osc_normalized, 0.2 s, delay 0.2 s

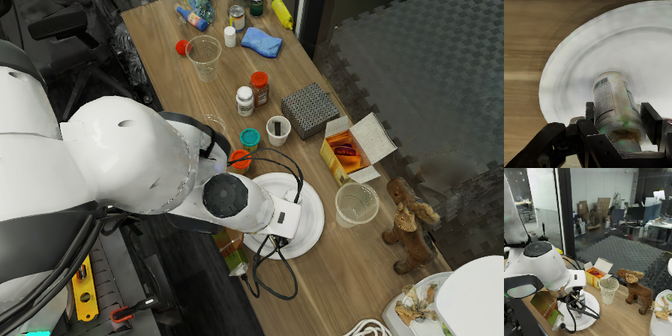R 534 -51 57, 33 1 -95, -1 100 1, 43. Camera 364 -270 948, 18 38 -91, 90 -43 0

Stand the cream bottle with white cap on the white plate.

[0.000, 0.000, 0.000, 0.000, 0.000, 0.000, 0.93]
